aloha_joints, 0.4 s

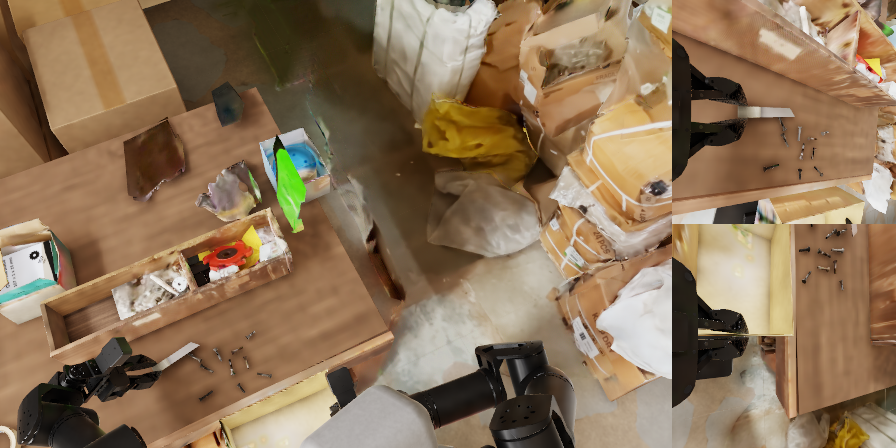R joints -30 -39 84 -128 -93 5 -89, 260 -44 821, 42 0 -91, 0 -100 0, 3. L joints -72 26 -16 18 -42 -36 -67, 520 338 822, 13 -54 -83, -98 -22 0, 21. Camera 71 53 2140, 43 -19 -88, -41 -91 0
[-1.254, 0.454, -0.273, 0.311, -0.726, -0.632, -1.167, 0.22, -0.517, -0.672, 1.460, -2.239, -1.617, 0.083, -1.547, 0.03]

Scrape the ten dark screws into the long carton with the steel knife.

[-1.249, 0.436, -0.270, 0.291, -0.722, -0.607, -1.167, 0.00, -0.502, -0.597, 1.479, -2.144, -1.589, 0.073, -1.525, 0.00]
